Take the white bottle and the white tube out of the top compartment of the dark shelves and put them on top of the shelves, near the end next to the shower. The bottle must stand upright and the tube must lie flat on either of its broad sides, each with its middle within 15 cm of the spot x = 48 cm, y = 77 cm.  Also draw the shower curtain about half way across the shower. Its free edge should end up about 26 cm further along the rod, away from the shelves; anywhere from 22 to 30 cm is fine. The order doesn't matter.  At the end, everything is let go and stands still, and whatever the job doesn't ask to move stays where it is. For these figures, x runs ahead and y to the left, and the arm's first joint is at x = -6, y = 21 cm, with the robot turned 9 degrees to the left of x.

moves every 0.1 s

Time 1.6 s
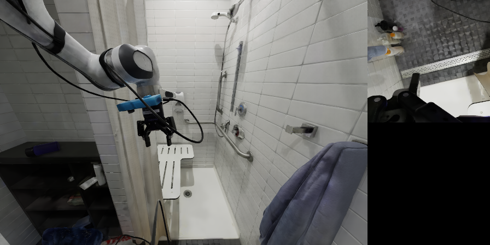C520 R475560346513596474406521528088e410455265

R495488515506496501500
R489476531513491503500
R484465544519487504500
R481457549522485505500
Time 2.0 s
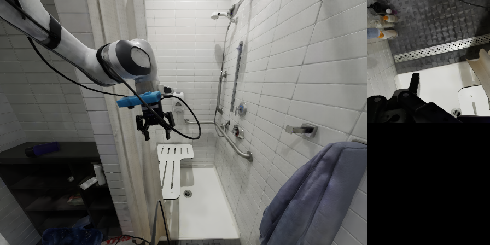C520 R472556355513598486404516523088e410455263

R481454548523484505500
R482455547523484506500
R483456546523484506500
R483457547523484506500
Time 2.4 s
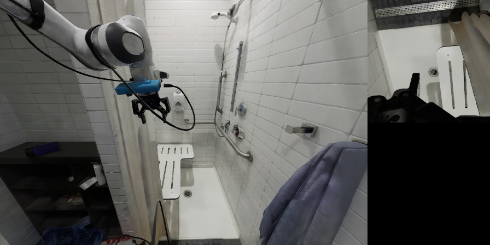C520 R467543370509599510401508511088e409456257

R483458547523484505500
R482458548522484505500
R482458548522483505500
R483457549522483505500
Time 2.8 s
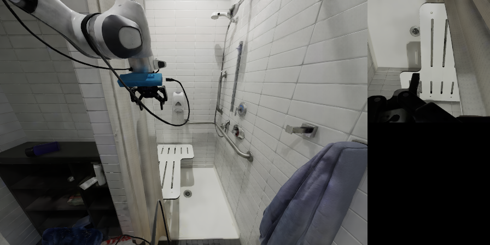C520 R461532385501594533400502497088e412457255

R483458550523484505500
R484458552523485504500
R486466551522489504500
R489474549520492503500
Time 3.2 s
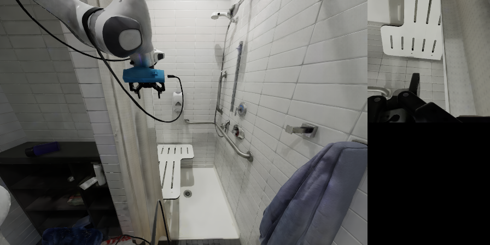C520 R456521399491584553401499485088e416457255

R493482544517495502500
R497489533512497501500
R499493529510499501500
R500495527509500500500
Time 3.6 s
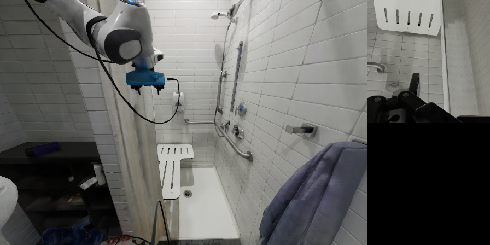C520 R454518408488576564401499483088e419456258

R501495525509500500500
R501497522508500500500
R501498519507500500500
R501498517506500500500
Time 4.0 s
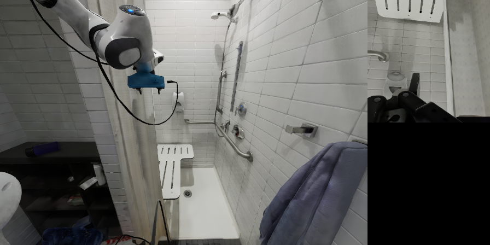C520 R453517414489572569401499485088e420456261

R501498515506500500500
R501498514506500500500
R501498514505500499500
R501498511504500499500
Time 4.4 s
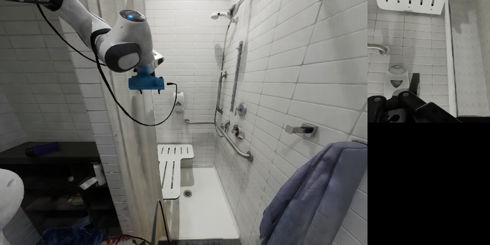C520 R453517417489569572401499486088e421456263

R502498508503499499500
R502498506
R503497505
R503497505
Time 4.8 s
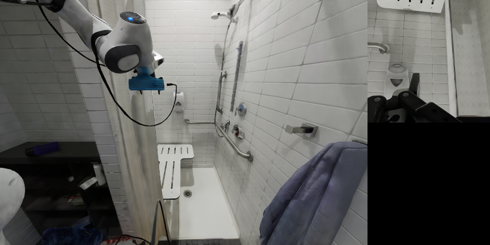C520 R453517417489568572401499486088e421456263

R502497505
R502497504
R502498504
R501499503
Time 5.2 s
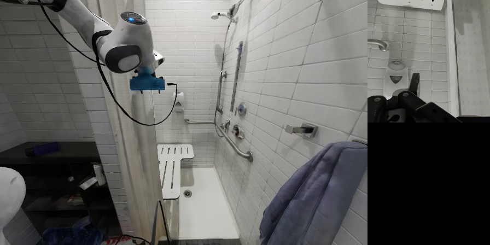C520 R453517418488567573401500485088e421456264

hold
hold
hold
hold
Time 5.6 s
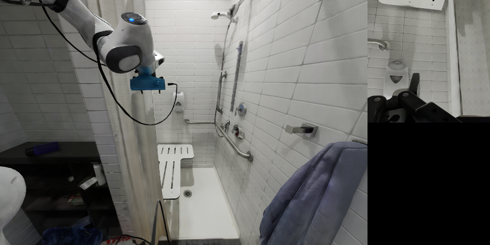C520 R453517419489567573401500485088e421456264

hold
hold
R500500499500501500460
R500500499500501500460
R500500499500500500460
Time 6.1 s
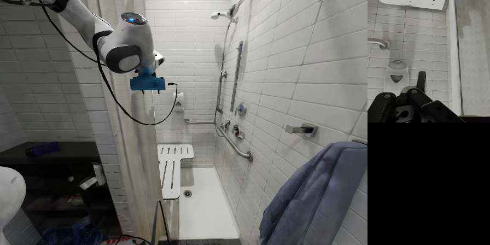C520 R454517419489567574401500485072e421456264

R499500499500500500460
R499500499500500500460
R499500499500500500460
R499500499500500500460
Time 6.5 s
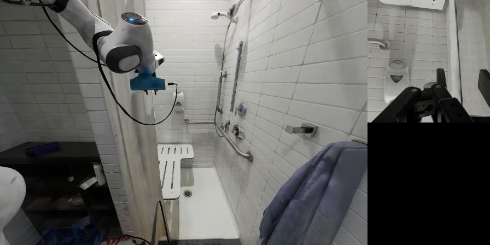C520 R454517419489567574401500485036e421456264

R499500499500500500460
R499500499500500500468
R499500499500500500477
R499500499500500500486
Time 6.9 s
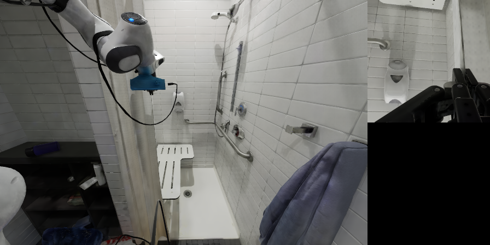C520 R454517419489567574401500485006e421456264

R499500499500500500494
R499500499500500500494
R499500499500500500494
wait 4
R515500499
R530500499
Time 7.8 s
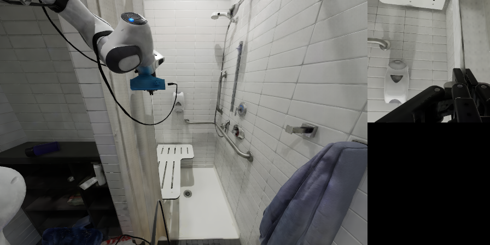C520 R454517419489567574401500485006e422456264

R544500499
R539500500
R542501503
R543501506
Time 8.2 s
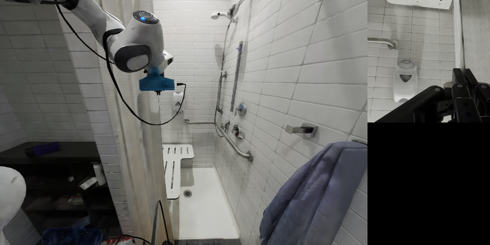C520 R465516417490566574401500487006e423456265

R548501508
R538501508
R540501509
R542501509
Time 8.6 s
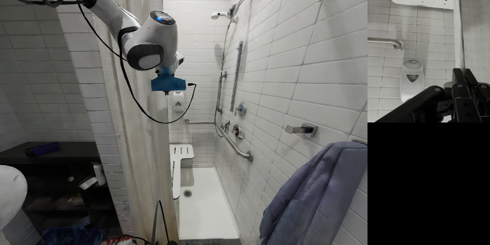C520 R476516417490566575401500487006e424456270

R549501509
R539501508
R541501508
R543501509
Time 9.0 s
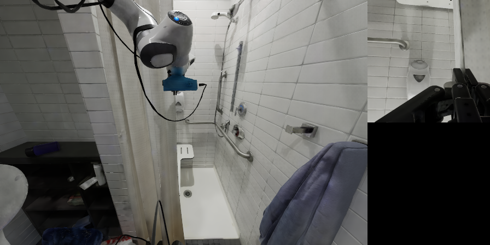C520 R488516417489566575401499487006e424456276

R549501509
R539501508
R541501508498499498494
R544501508498499498494
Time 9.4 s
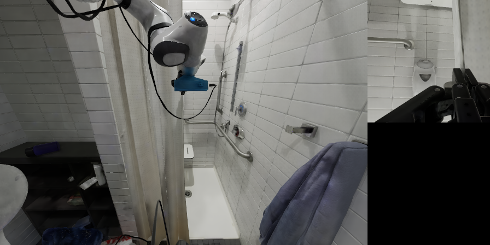C520 R498516417489565575401498487006e424457285

R549501507498498498494
R543501506497498498494
R540501506497498497494
R535501507497498497494
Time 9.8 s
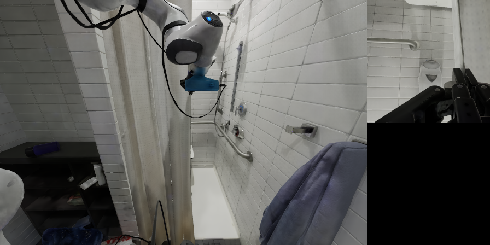C520 R509516417489565575401498487006e424459295

R531501507498498497494
R528501507498498497494
R525501506498498498494
R521501505498498498494
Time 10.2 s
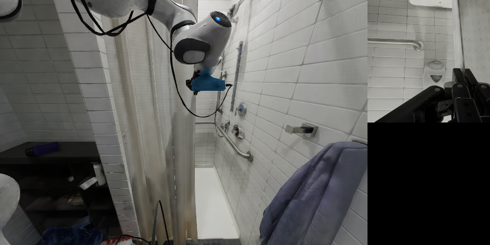C520 R515517418489566575401498487006e425461301

R519501505498498498494
R517501505498498498494
R516501505498498498494
R516501505499498498494
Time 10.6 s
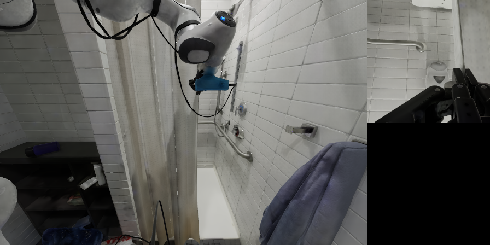C520 R518517418489566574401498487006e426462304

R513501504499498498540
R510501504499497498540
R507501504499497498540
R504499505499497498532
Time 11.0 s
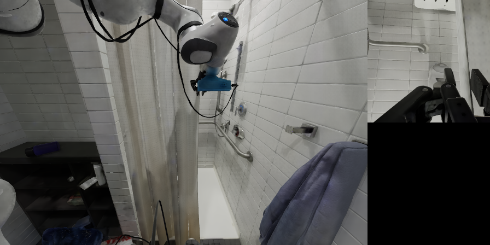C520 R521518418490567574401499488029e426463306

R502497505500497499524
R501496505500497499515
R502497504500497499507
R502498503
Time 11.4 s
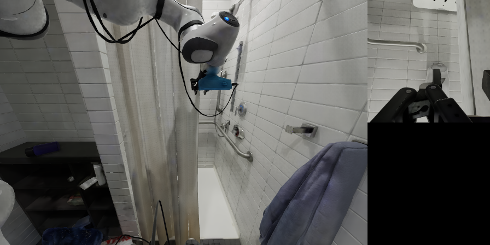C520 R521517419489567574401500486048e427464307

R502500502
hold
hold
hold
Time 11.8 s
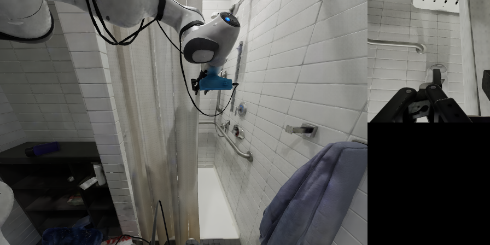C520 R522517419489567573401500485048e427465309

R499499499
R499499499
R499499499
R499499499
R499499499
R498499499
R498499499
R498499499
R498499499
R498499499
R498499499
R498499499
R498499499
hold
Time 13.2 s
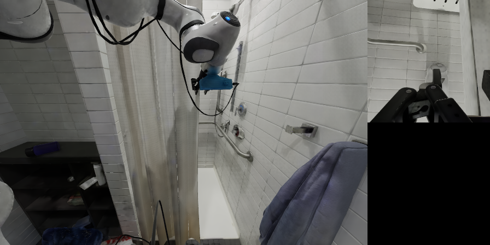C520 R522516419489567573401500485048e427465308

hold
R499502499
R499502499
R499502499
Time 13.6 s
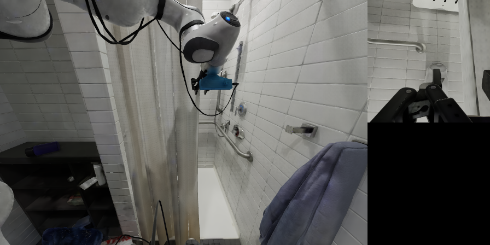C520 R521517419489567573401500485048e427465308

hold
hold
hold
hold
R499502486497498497512
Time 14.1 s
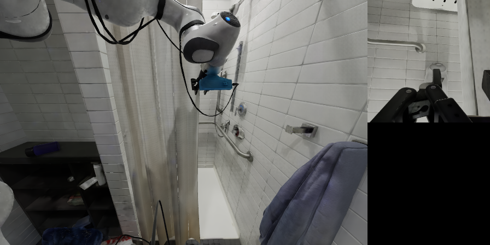C520 R521517419488567573401500485049e427464307

R497504473495496494512
R491508451491491489531
R486509435489487485522
R466513436488482484527
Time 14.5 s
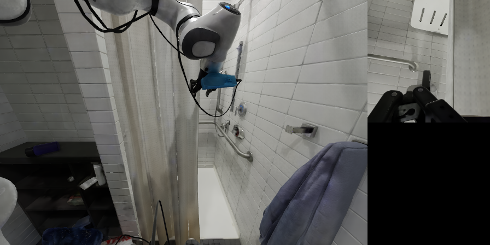C520 R519521406490577563404508475072e426461298

R446516444489479486520
R427519459490476488511
R417521470491475490500
R415520476491476491500
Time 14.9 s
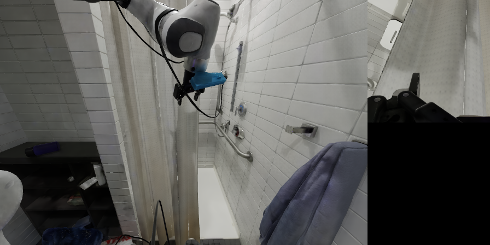C520 R499528393486587547416514448088e425456277

R417520478490477490500
R421521477489478490500
R425523476488478489500
R427525475487479489500
